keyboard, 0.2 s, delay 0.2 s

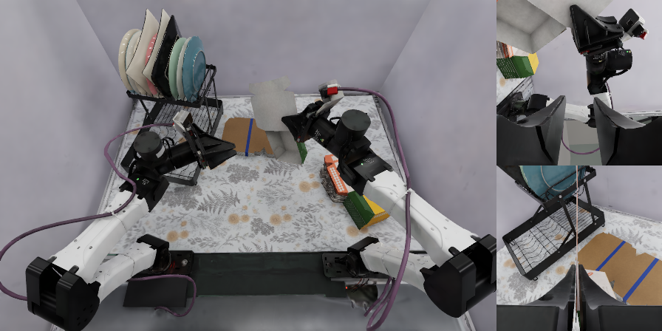R 94 518 463, -64 2 77, 74 28 61, 2. L -57 521 367, 90 -1 44, 2 -100 -7, 31. Camera 849, -2 86 52, 100 2 0

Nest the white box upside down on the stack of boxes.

R> r1 i15 l18 x2 L> d14 r6 w2 k2 q5 j1 z12
